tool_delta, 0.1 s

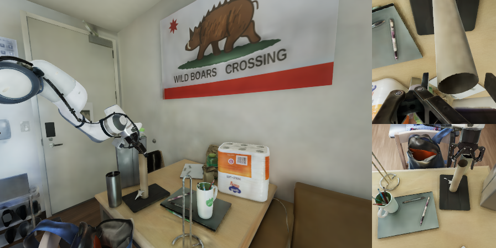R -266 287 906, 39 87 31, -61 -1 80, 75. Camera 568, 0 11 99, 100 2 0

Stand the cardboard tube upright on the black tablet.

R498499429500502500501
